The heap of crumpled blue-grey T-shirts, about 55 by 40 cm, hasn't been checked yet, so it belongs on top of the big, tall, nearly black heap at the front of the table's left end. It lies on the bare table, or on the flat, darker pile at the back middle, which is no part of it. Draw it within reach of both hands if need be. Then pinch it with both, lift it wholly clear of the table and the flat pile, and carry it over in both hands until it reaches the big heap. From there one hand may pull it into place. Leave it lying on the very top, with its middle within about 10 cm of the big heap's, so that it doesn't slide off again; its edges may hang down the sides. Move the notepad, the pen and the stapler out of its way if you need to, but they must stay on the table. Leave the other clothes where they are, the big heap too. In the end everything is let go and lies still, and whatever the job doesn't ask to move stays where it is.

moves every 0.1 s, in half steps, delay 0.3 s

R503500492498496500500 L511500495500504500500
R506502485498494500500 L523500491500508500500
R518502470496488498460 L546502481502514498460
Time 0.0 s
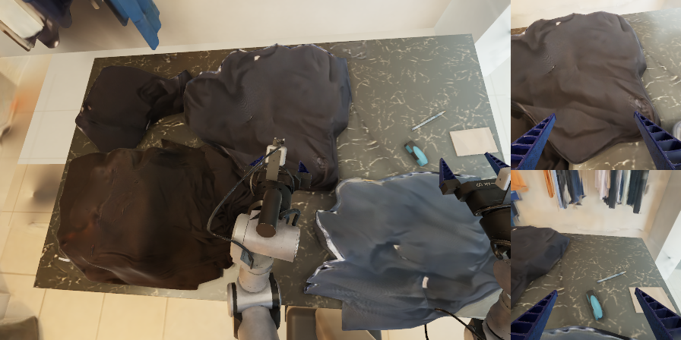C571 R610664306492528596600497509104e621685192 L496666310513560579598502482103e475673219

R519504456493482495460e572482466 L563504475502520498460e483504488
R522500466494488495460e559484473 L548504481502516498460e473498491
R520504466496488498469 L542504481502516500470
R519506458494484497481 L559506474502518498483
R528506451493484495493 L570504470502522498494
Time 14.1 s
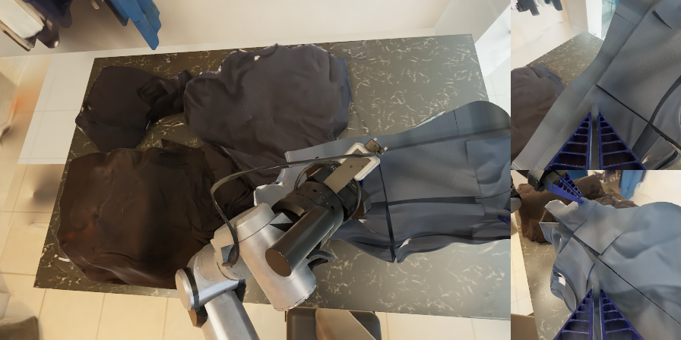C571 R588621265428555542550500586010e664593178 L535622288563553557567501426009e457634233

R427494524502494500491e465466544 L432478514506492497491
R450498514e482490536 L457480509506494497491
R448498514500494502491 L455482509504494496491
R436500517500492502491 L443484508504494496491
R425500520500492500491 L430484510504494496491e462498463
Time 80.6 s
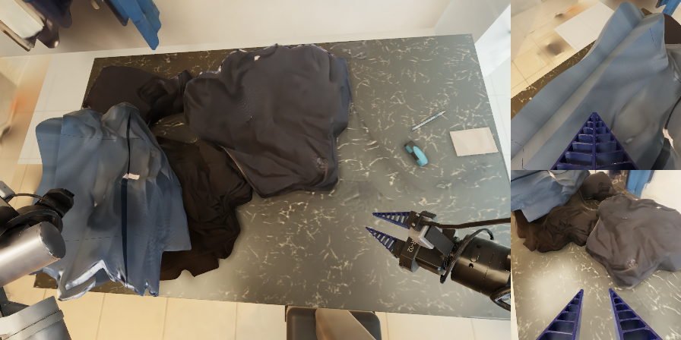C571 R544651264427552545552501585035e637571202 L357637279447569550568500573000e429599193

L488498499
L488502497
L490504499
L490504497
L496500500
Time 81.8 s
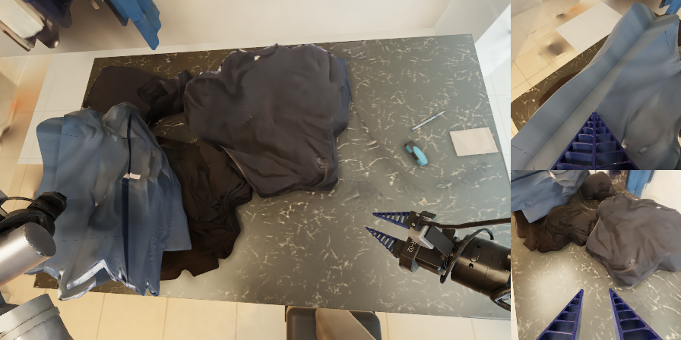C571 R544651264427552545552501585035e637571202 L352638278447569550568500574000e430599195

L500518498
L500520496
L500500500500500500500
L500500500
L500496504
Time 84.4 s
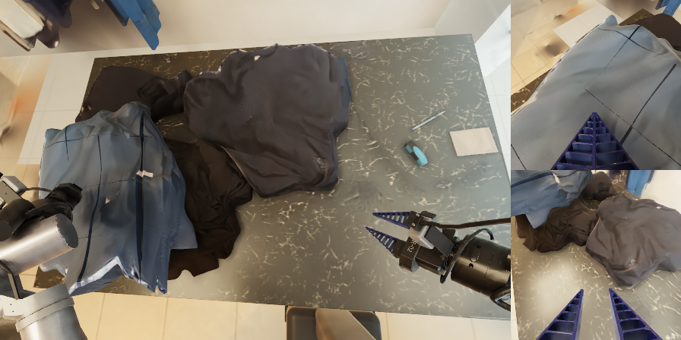C571 R544651264427552545552501585035e637571202 L357642284446568551568499574000e430600196

L498514498
L500514498
L500516498
L500514498
L500514498
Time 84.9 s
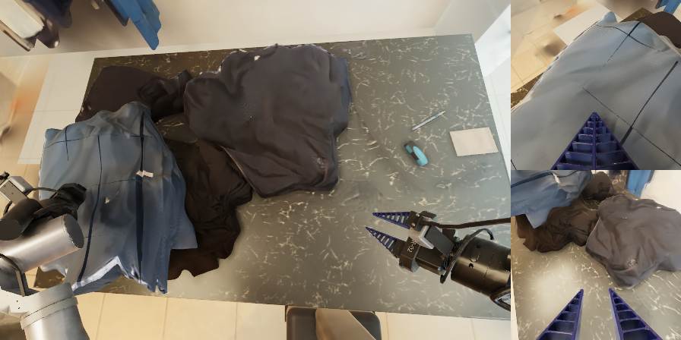C571 R544651264427552545552501585035e637571202 L357645284446567551568499574000e430600196

L500514498
L498516498
L498514498
L500514498
L502514498
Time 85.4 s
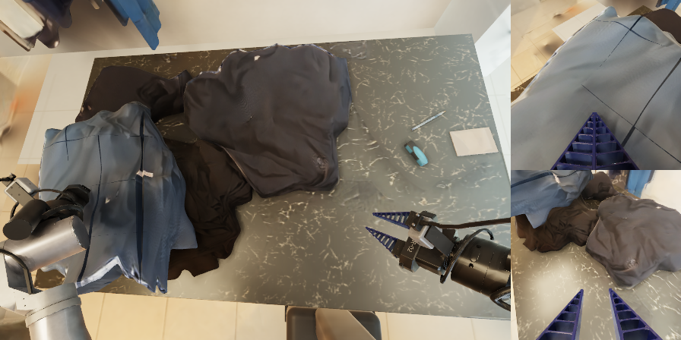C571 R544651264427552545552501585035e637571202 L357648284446567551568499574000e430601195

L500514498
L498514498
L500514498
L502516498
L500500500
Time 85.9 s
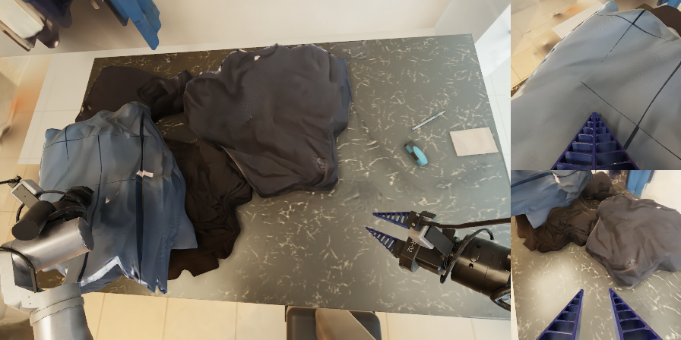C571 R544651264427552545552501585035e637571202 L357651284446567551568499574000e429601195

L500500500500500500500
hold
hold
hold
hold
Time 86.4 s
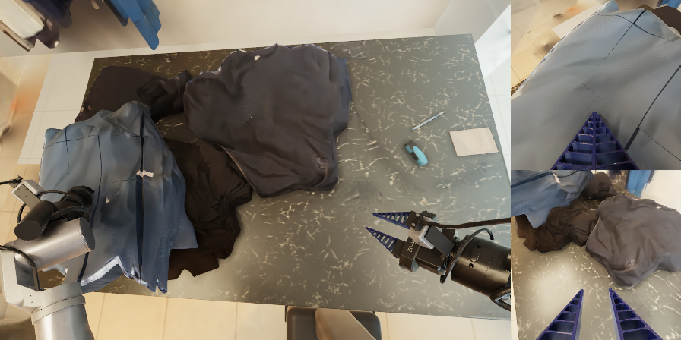C571 R544651264427552545552501585035e637571202 L357652285446567551568498574000e429601195

L502510496
L505518494
L505516494
L507522493
L507528491
L507526491
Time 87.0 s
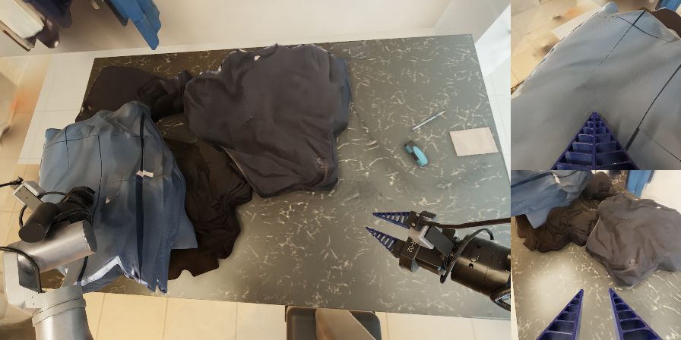C571 R544651264427552545552501585035e637571202 L357652285446566552568497574000e429601194

L510526485
L512526481
L515524478494500497500
L515520474494500497500
L513518473494498497500
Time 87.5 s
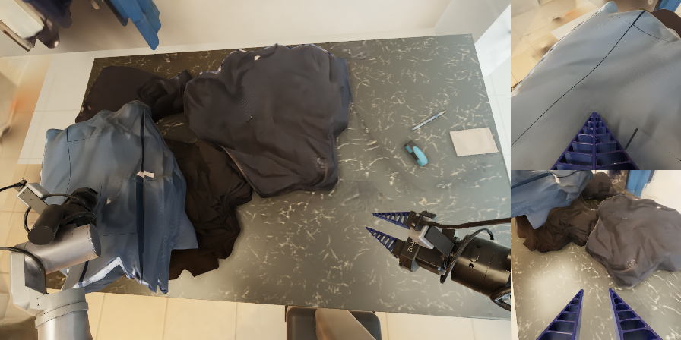C571 R544651264427552545552501585035e637571202 L357654284445565553568497573000e428601192

L511520475492498497500
L509520477492498497500
L509520475494498497500
L511520473494498497500
L509520473492498497500
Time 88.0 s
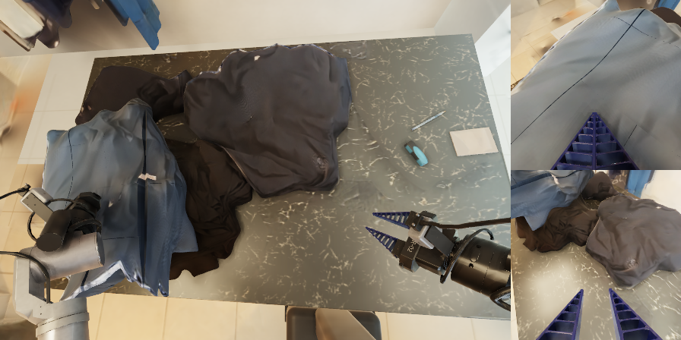C571 R544651264427552545552501585035e637571202 L360654282445564554568497573000e427601187

L506520479492498497500
L502520482494498497500
L502520484494498497500
L500520484494498497500
L500520484494498497500
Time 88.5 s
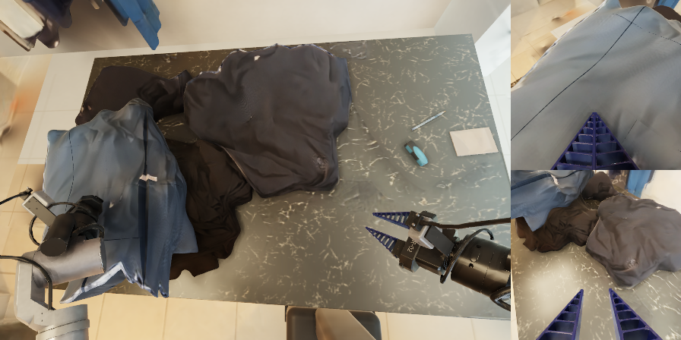C571 R544651264427552545552501585035e637571202 L361654280446564554568497573000e427601184

L500520484494498497500
L500520484492498497500
L500520484492498497500
L500518484494498497500
L500518484494498497500
L500518484494498497500
L501506488494496497500
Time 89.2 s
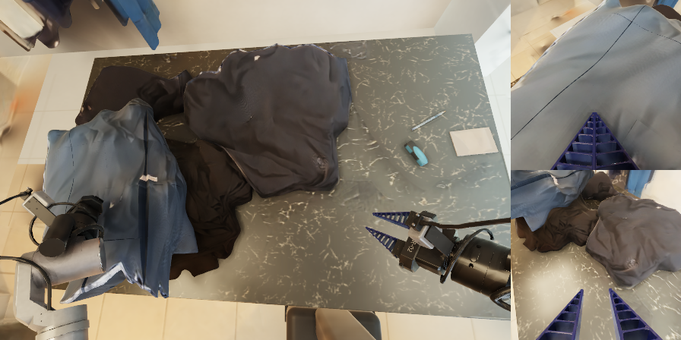C571 R544651264427552545552501585035e637571202 L361654280446565554569497573000e427601184

L501494490494496497500
L510464499494498499500
L519438508
L543420529498508504500
L564420539495516506500
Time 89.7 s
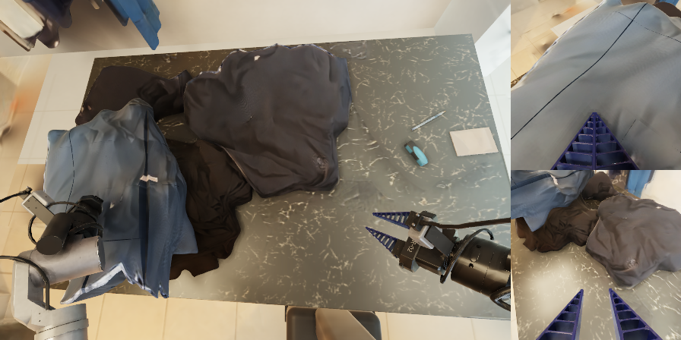C571 R544651264427552545552501585035e637571202 L362653279446567551568498573000e427601185

L570442542493520505500
L566462538493522507500
L565472533491520509500
L542482523495512506500
L543486527496514504500
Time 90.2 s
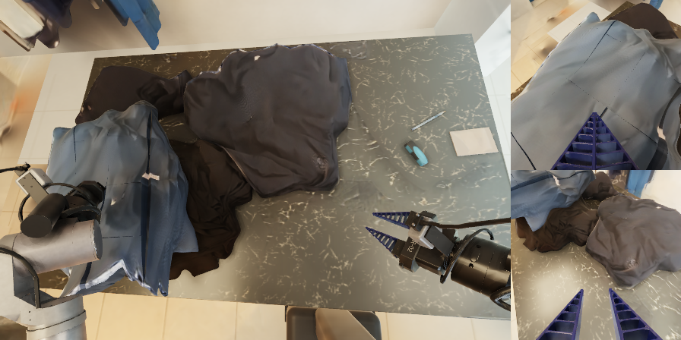C571 R544651264427552545552501585035e637571202 L375638285449568552575506566000e428599189

L553490530491518507500
L570486542491522507500
L541490525496514504500
L537500526498512504500
L546510535493516507500
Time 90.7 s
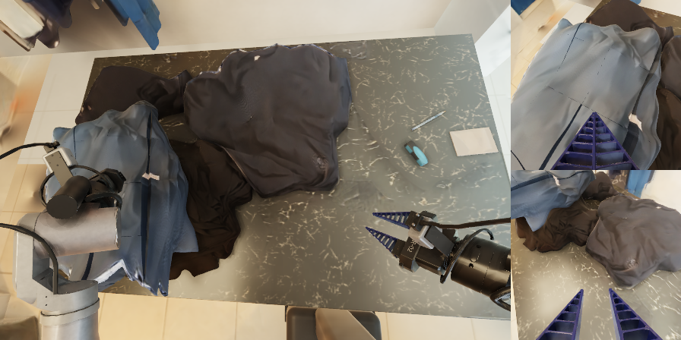C571 R544651264427552545552501585035e637571202 L388635292453570554583515553000e430598193

L563514545491520509500
L537510526494512503500
L533514528494512503500
L540522537493512505500
L555528545491516507500
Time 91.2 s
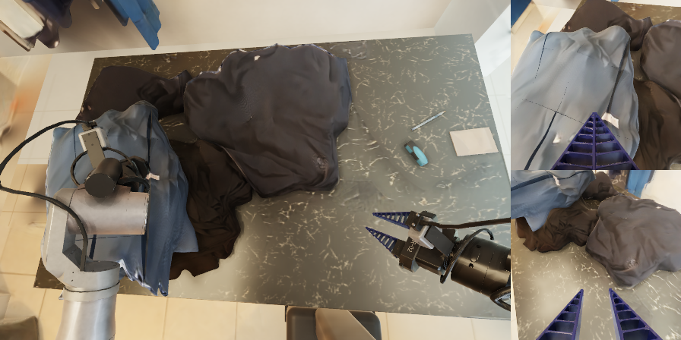C571 R544651264427552545552501585035e637571202 L400636300457571556589522540000e433597199

L535520530493512505500
L535518530495512506500e519490526
L542524537493514505500e524490533
L553522544491516507500
L533514532496510504500
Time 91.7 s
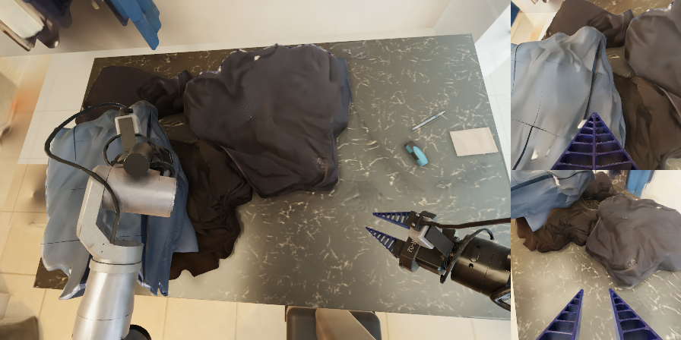C571 R544651264427552545552501585035e637571202 L411642309460573556592529527000e437596207

L529526529496510504500
L530538534493512505500
L540548541491514505500
L524554535496510504500
L513562532498506504500
